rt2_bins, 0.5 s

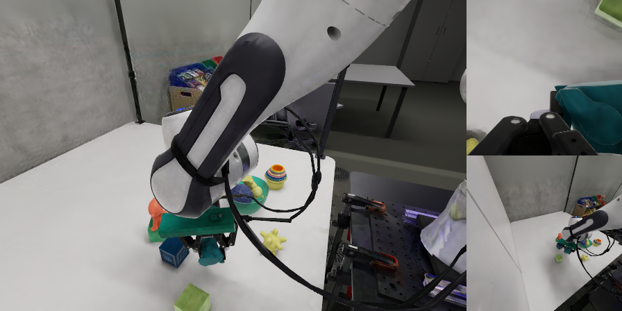R 498 162 92, -16 6 -99, 93 35 -13, 49. Camera 318 479 571, 33 -80 -50, -93 -38 0

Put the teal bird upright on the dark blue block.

0 155 125 135 64 95 122 228
